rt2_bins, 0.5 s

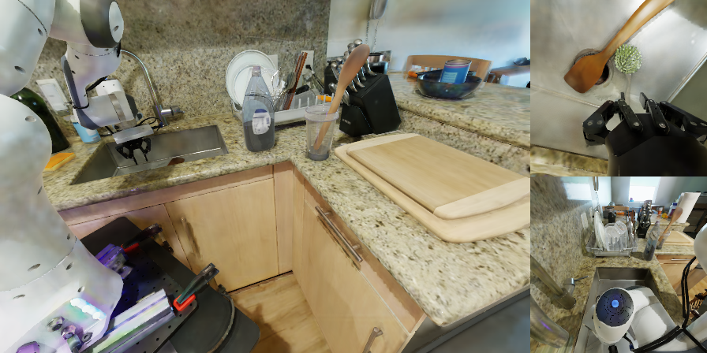R 395 561 72, 4 10 -99, -97 26 -1, 40. Camera 53 -431 516, 65 53 -55, 59 -80 -7

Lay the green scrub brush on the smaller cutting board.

0 127 128 127 128 127 129 141
